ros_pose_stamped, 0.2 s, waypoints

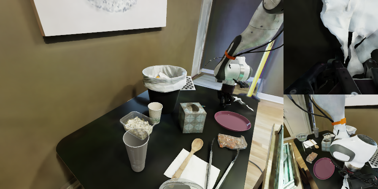R 383 -397 14, 0 1 -100, -85 53 0, 32. Camera 209 603 553, 63 -63 -46, -72 -69 -3
pose: {position: {x: 0.3826, y: -0.3968, z: 0.0145}, orientation: {x: -0.487, y: 0.874, z: 0.002, w: 0.002}}
gripper: {position: 0.0316}

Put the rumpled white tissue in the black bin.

pose: {position: {x: 0.3824, y: -0.3978, z: 0.0337}, orientation: {x: -0.487, y: 0.873, z: 0.001, w: 0.001}}
gripper: {position: 0.0004}
